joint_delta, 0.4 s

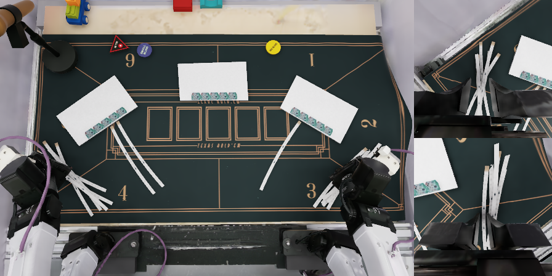R joints -16 59 15 -11 18 25, 199 -401 19, 44 -45 -77, -71 -70 0, 19. L joints 27 62 23 -12 -18 -23, 209 451 55, 39 52 -76, 81 -58 2, 45. Camera 209 17 813, 12 -1 -99, -1 -100 1

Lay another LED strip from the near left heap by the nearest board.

R499511500507500500482 L503557483557485488478
